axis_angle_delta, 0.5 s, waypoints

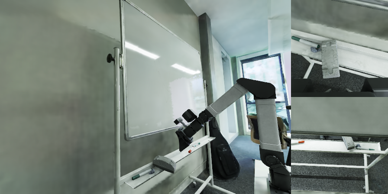R 392 15 141, 72 13 -68, 21 -98 4, 29. Camera 39 686 392, 69 -72 10, -72 -70 -3

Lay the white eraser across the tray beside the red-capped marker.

position: 0.8 2.2 -0.8; rotation: -0.19 0.19 0.96 5.0; gripper: 3.0
